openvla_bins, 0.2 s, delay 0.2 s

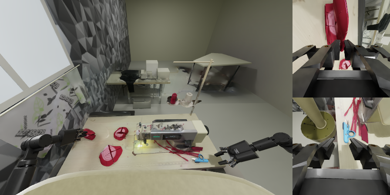R 501 424 677, -57 64 52, 5 -60 80, 39. L -502 295 801, 17 20 96, 20 -97 17, 9. Base. Camera 844, 0 -80 -61

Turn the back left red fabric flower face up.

128 128 128 128 128 128 126 126 109 117 106 118 116 25 128 128 129
